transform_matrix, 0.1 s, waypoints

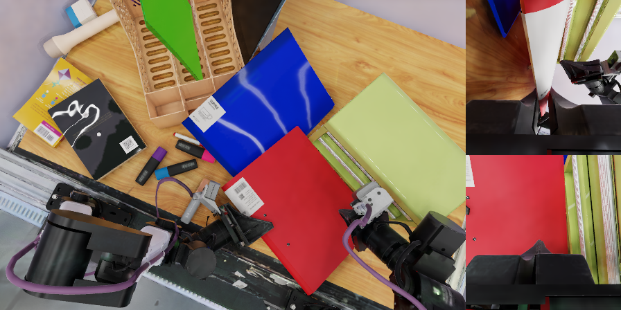R 236 -229 85, 39 63 -67, 85 -53 0, 0. L 145 -87 53, 79 -57 -24, 18 -16 97, 13. Camera 155 1 749, 15 6 -99, 40 -92 0
right matrix: 0.356 0.847 0.395 0.236 0.570 -0.532 0.626 -0.229 0.740 0.002 -0.672 0.085; gripper: 0.000
left matrix: 0.593 0.178 0.786 0.145 0.805 -0.165 -0.570 -0.087 0.028 0.970 -0.241 0.053; gripper: 0.013

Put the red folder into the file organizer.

right matrix: 0.347 0.861 0.371 0.236 0.580 -0.508 0.637 -0.226 0.737 -0.006 -0.676 0.091
left matrix: 0.580 0.191 0.792 0.153 0.791 -0.363 -0.493 -0.019 0.193 0.912 -0.362 0.052; gripper: 0.001
